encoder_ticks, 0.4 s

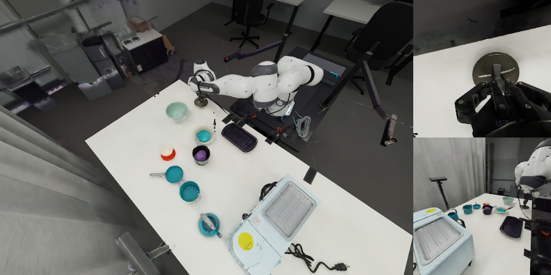R joints 4 73 -70 -111 82 116 -90, 304 -513 44, 0 -3 -100, 21 98 -3, 12. Camera 970 154 990, -39 -36 -85, -67 74 -1
2094,2883,1256,788,2977,3367,1027,12

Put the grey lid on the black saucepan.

2234,2815,1157,738,2897,3293,1124,0
